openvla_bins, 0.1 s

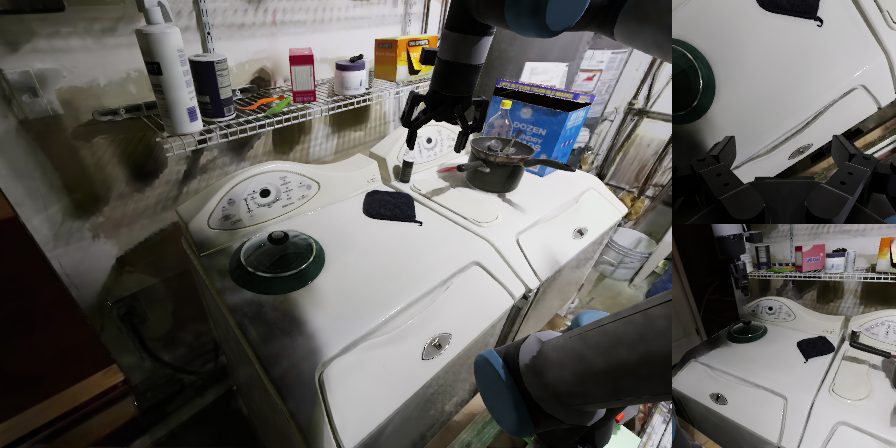R 189 -147 626, -8 78 62, 100 5 7, 85. Camera 571, 1 -81 -58

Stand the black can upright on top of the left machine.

103 107 142 141 108 128 255
